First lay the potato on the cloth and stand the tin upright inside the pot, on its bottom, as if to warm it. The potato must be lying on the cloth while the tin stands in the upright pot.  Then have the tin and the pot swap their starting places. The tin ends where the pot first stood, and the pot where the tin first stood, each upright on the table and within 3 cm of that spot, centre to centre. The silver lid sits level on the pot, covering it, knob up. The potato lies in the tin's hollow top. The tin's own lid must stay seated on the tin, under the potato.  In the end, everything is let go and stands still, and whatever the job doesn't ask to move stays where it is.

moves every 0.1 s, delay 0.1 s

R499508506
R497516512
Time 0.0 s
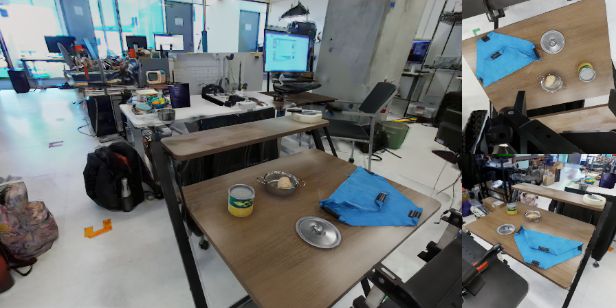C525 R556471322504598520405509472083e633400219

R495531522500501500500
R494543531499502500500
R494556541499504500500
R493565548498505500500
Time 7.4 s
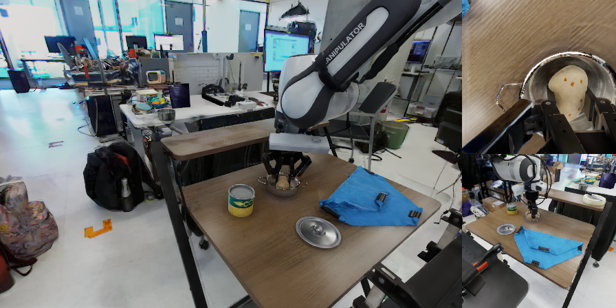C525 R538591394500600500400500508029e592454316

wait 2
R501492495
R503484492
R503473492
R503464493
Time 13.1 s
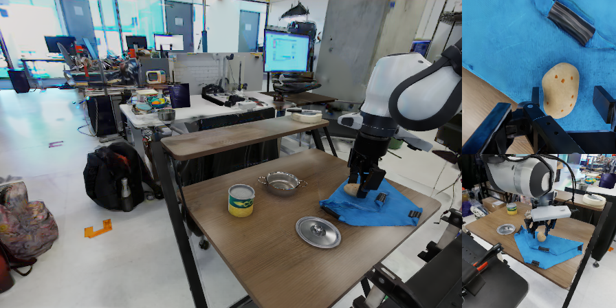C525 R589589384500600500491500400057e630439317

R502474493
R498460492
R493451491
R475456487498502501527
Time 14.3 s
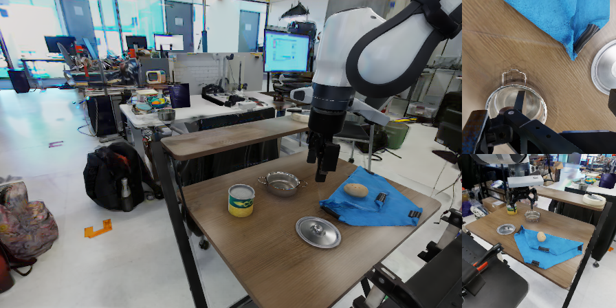C525 R550572375502600503492503400083e612431310

R405512489497503502500
R409515491496503502500
R413517492496503502500
R433523496496503502500
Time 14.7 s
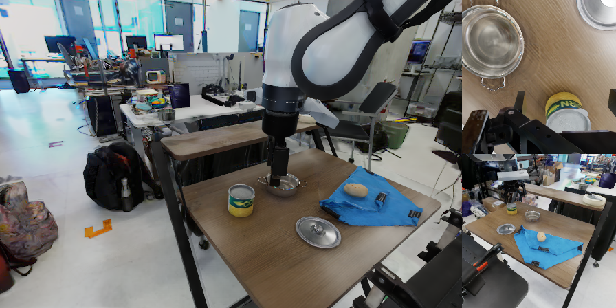C525 R522572369501600503493503400083e599437310

R451528500496503502500
R473526505496503501500
R487521508496503501500
R494514508497503501500
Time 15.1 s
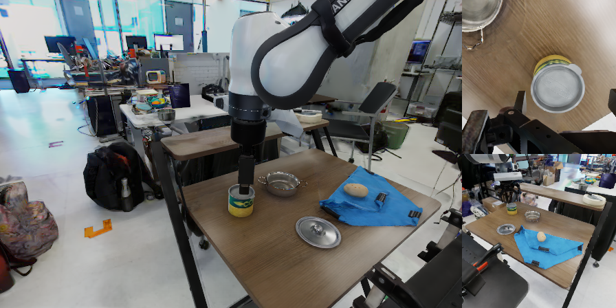C525 R508576367501600503493503400083e590445311

R496509506497503501500
R496507504497502501500
R496507503497502501500
R496507501497502501500
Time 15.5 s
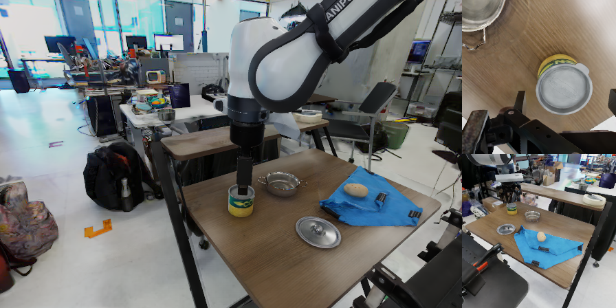C525 R508577368501600502491502400083e590447312

R496506500
R497504499
R498501499
hold
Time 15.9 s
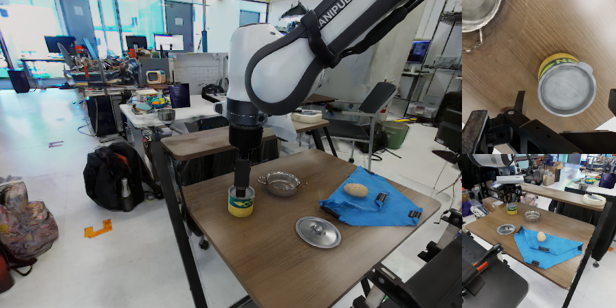C525 R507579369500600500489500401083e589449312

R500498499
R501498499
R501498499
R501498499
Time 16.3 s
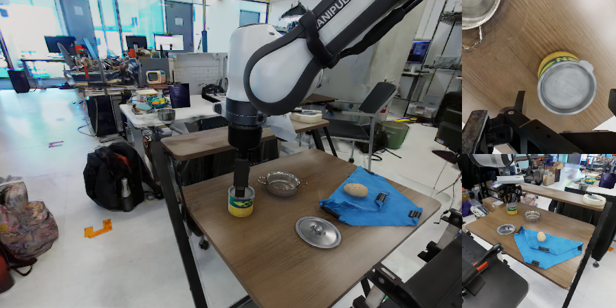C525 R507579369500600500489500401083e589450312

R501498499
R502499499
R502499500
R502499500
R501507500
R501516501
R501523499
R502528499
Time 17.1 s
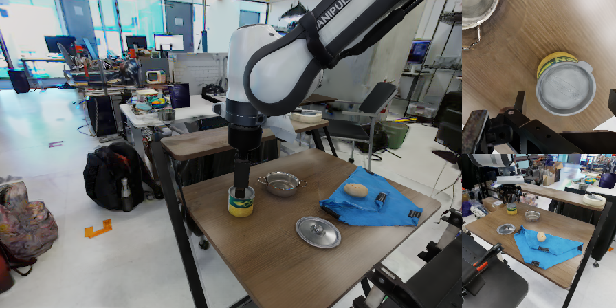C525 R507580368500600499490499401083e589450313

R501524502
R498517506
R497510508503499501500
R496506508503499501500
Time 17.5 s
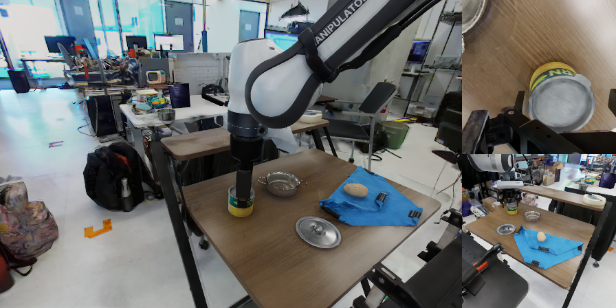C525 R508586366501600497489497401083e589453313

R496505508503499501500
R496505507503499501500
R497506506
R498505504
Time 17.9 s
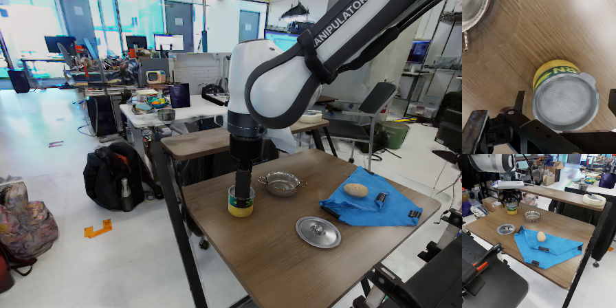C525 R508586367500600498490498401083e588453314

R499503503
R499501502
hold
hold
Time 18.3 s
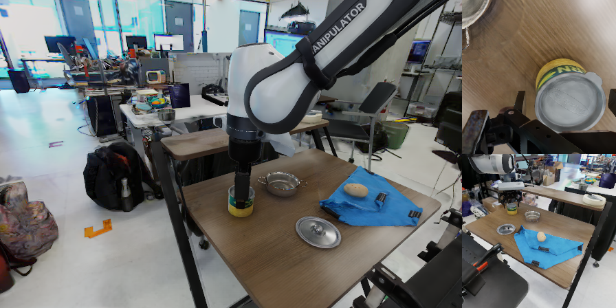C525 R507587368500600500491500400083e588454314

hold
hold
hold
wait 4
R501500499500501500460
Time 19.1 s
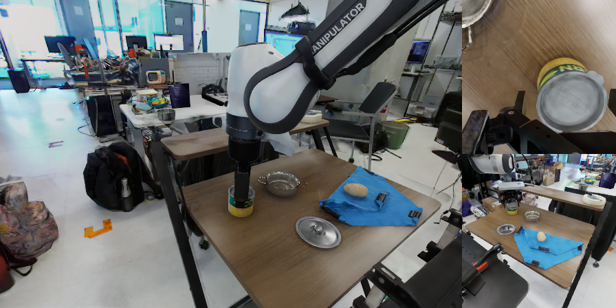C525 R507587369500600500491500400083e587454313

R501500499500501500460
R501500499500501500460
R501500499500501500460
R501500499500501500460
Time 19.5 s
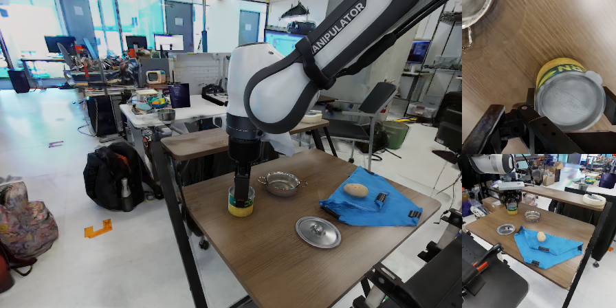C525 R507587369500600500491500400065e588454313

R501500499500500500460
R501500499500500500460
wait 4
R504488496
R507477493
R515466500
